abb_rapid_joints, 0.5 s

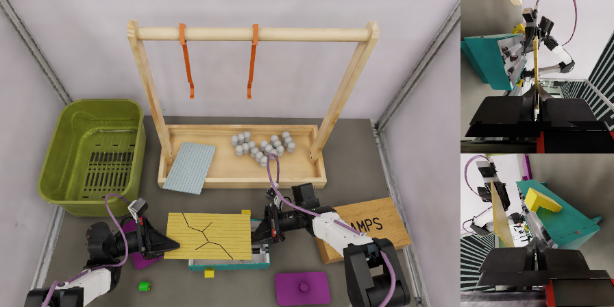R joints 14 104 56 -18 -65 27, 269 -72 106, -7 93 -37, -1 -37 -93, 0. L joints 2 84 18 57 75 -81, 235 140 169, 28 -96 -5, 3 -4 100, 4. Camera 4 -2 1050, 50 0 -86, 1 -100 1
T_ROB_R: MoveAbsJ [14.1,103.8,55.6,-17.5,-65.4,26.8], vmax, fine, tool0;
T_ROB_R: g_MoveTo 0.0;
T_ROB_L: MoveAbsJ [1.8,83.8,17.8,57.0,75.0,-81.3], vmax, fine, tool0;
T_ROB_L: g_MoveTo 3.9;

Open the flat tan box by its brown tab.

T_ROB_R: MoveAbsJ [7.1,101.8,63.3,-47.6,-64.8,4.8], vmax, fine, tool0;
T_ROB_L: MoveAbsJ [3.0,65.3,29.7,18.3,73.0,-76.3], vmax, fine, tool0;
T_ROB_L: g_MoveTo 0.0;
